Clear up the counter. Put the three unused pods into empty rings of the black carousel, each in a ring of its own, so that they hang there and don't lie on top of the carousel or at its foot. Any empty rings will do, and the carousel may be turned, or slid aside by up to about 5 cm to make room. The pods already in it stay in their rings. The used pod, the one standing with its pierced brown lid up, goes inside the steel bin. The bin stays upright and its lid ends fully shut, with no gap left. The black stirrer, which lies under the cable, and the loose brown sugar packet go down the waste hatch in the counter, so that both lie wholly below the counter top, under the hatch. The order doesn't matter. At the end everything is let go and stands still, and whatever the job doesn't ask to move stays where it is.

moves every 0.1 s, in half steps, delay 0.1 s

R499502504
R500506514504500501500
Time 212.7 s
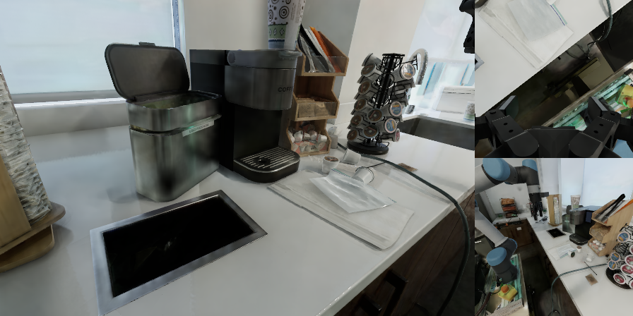C525 R587504333498600499600502492085

R501512531508500501500
R501520551514500502500
R504530570520500503500
R509538589526500504500
R512546606532500505500
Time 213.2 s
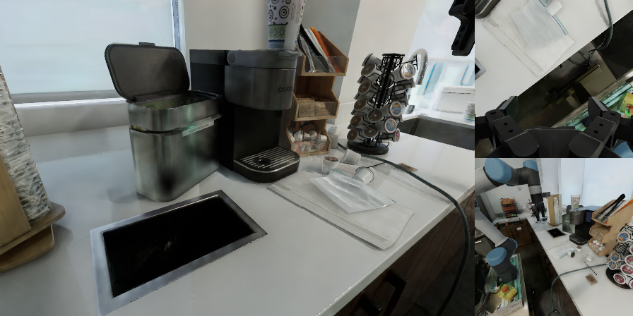C525 R587506338497600505600503492085

R518550619536500504500
R523552628540500505500
R528552631544500504500
R534550632546500502500
R541548629549500500500
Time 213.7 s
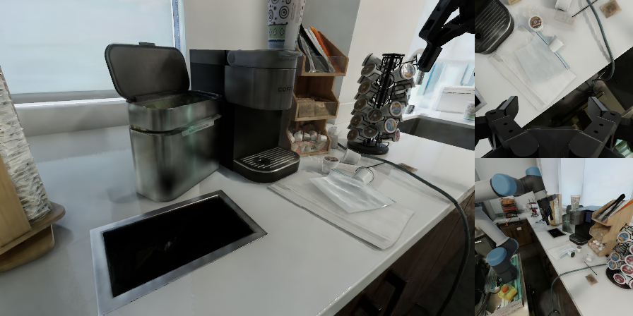C525 R590513358494596527600508494085

R548546624551500499500
R553542615551500497500
R557536603552500495500
R559530591552500493500
R562526578550502492500
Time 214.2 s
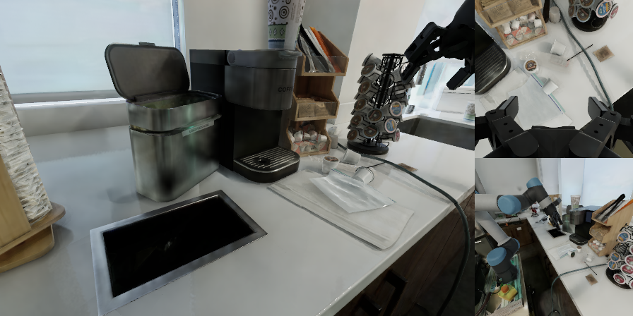C525 R597518376496585552600508496085

R562522565548502490500
R560516551546502490500
R556514540542502489500
R552510527538502490500
R548508518534502492500
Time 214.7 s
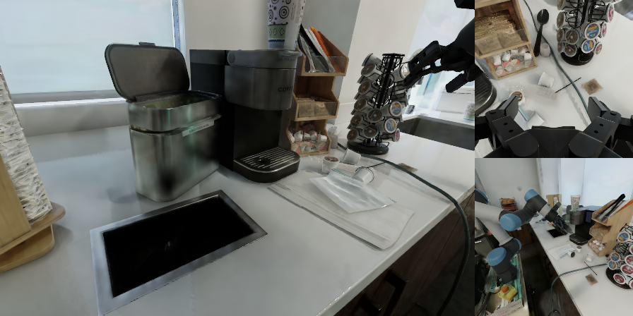C525 R605520385500571570600504496085

R541506511528502493500
R532506505521502494500
R524506504515502495500
R514506500509502495500
R508508499
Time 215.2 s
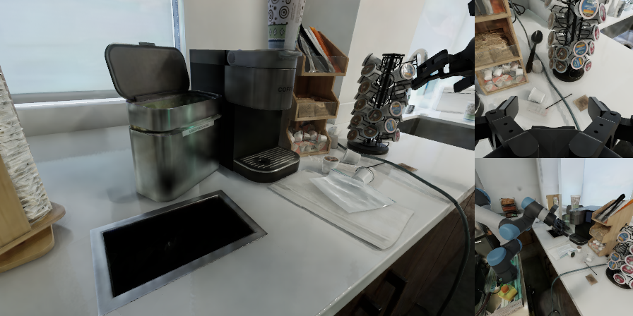C525 R611519387503559580600501496085

R504508499
R502508498
R502508498
R502508498
R500506498
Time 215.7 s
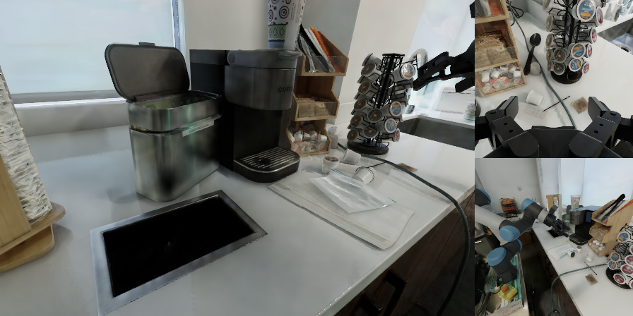C525 R611520387504559581600500495085

hold
hold
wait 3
R501496504
R503490519498498500500
R505478539494498499500
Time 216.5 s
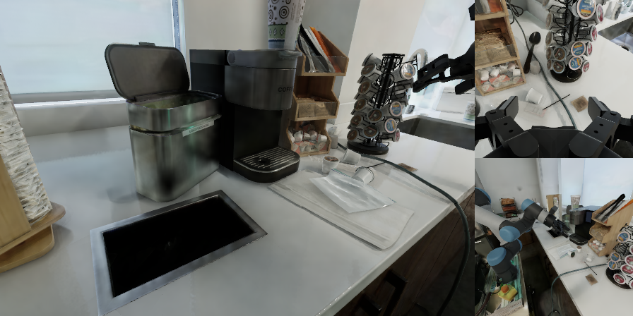C525 R612521387504559581600500495085

R509466566490496498500
R513452591486494498500
R518442617482492497500
R523432636479492494500
R528426653474490496500
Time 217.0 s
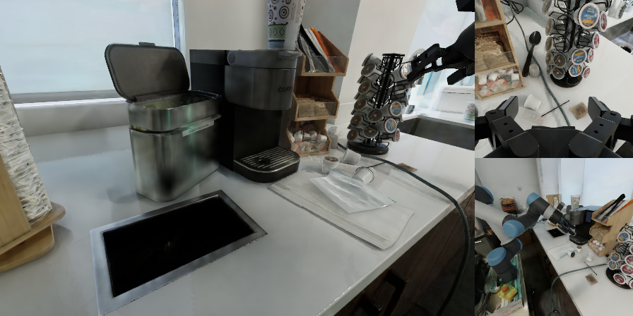C525 R613515399503565576600498498085

R533424664472488495500
R535424671470486495500
R539426673470486497500
R541430672468486497500
R544436666468486498500
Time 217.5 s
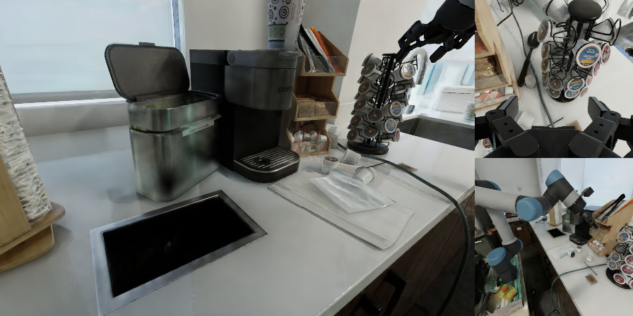C525 R618505422500574567600496504085

R546442656470486499500
R546450644469484501500
R545458629471484501500
R541466615473486501500
R540474598475488502500
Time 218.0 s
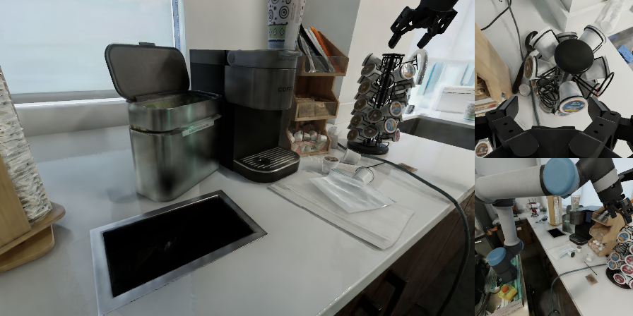C525 R625497446496585552599497513085

R534480583479488503500
R531486566481490503500
R524490551485492504500
R518494538489494502500
R512496524494496501500
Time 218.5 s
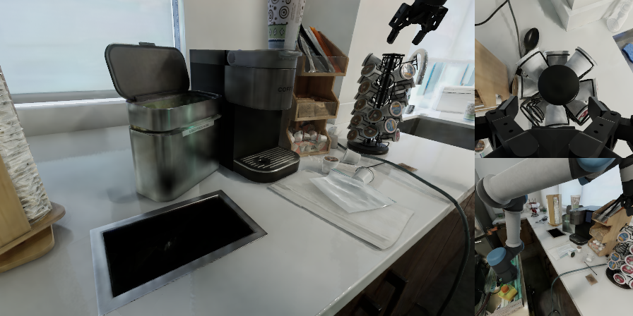C525 R629495456493590543598499518085

R507496516
R505496509
R501496504
R502496502
hold
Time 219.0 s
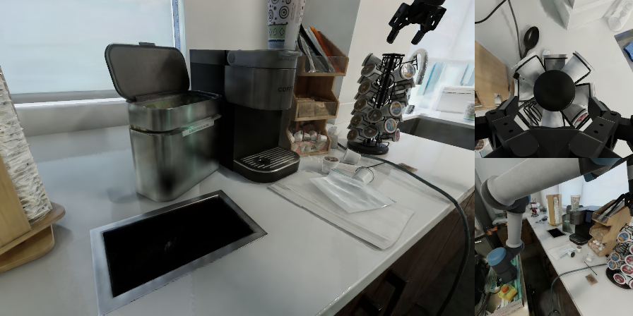C525 R630495458492591541598500520085

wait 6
R498522512
R497562532
R495582540
R494574535
R494556523
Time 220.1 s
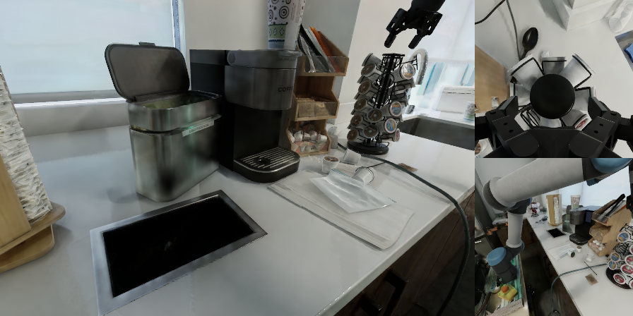C525 R631499461492591541598500520085

R496534513
R495520505
R496512501
R496508499
R496506499
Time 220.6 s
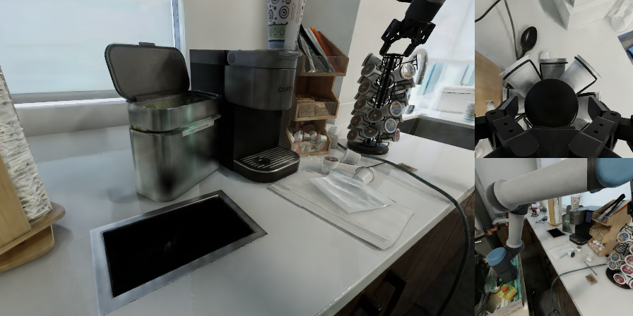C525 R630504464492591541598500520085

R498504500
hold
hold
R500498500500500500460
R500498500500500500460
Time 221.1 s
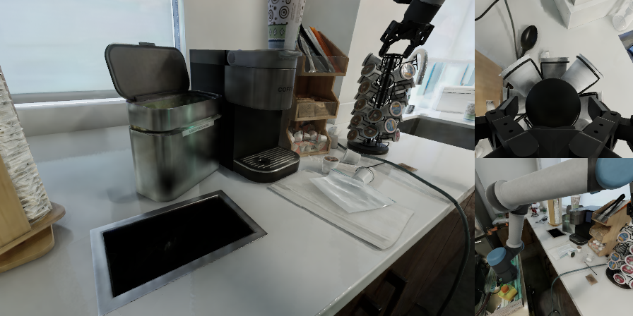C525 R630505464492591541598500520085

R500498500500500500460
hold
R502498500500500500460
R502498500500500500460
R502498500500500500460
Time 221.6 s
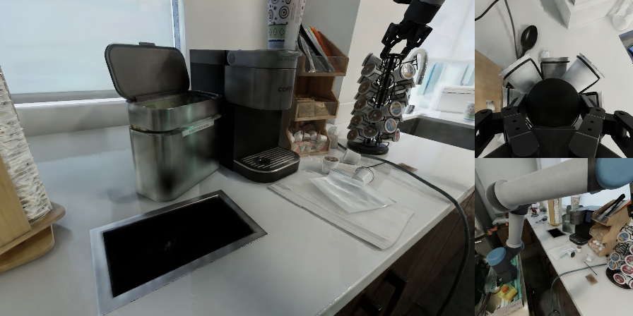C525 R630505464492591541598500520062

R500494500500500500460
R500490500
R507490505502502500490
R515490509
R520490514502504500490
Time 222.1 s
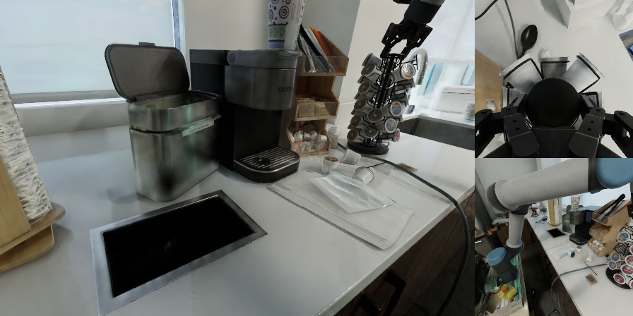C525 R630505464492591541598500520062

R524490514
R526490515
R524490514502504500490
R522490514
R522490514502504500490
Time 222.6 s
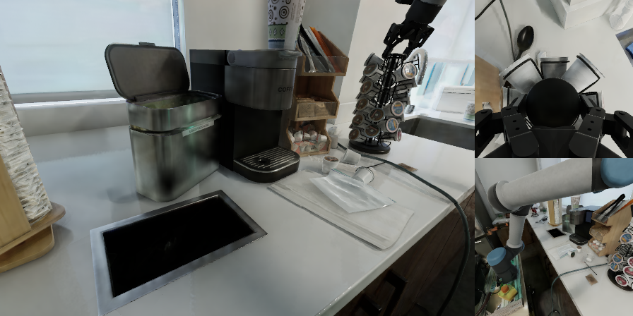C525 R633505466492591540598500518062

R520490512
R518490511
R517490509502504500490
R515490509
R515490509
